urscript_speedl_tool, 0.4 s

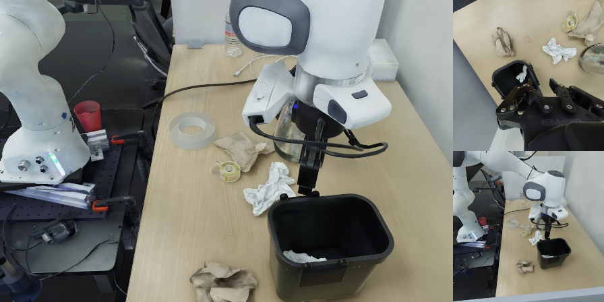R 137 462 416, -1 100 -3, 31 3 95, 52. Camera 656, 0 69 72, 100 0 0

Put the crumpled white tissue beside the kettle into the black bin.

speedl(in_tool([0.057, 0.073, 0.035, 0.05, -0.01, -0.67]), a=5)
rq_move(104)
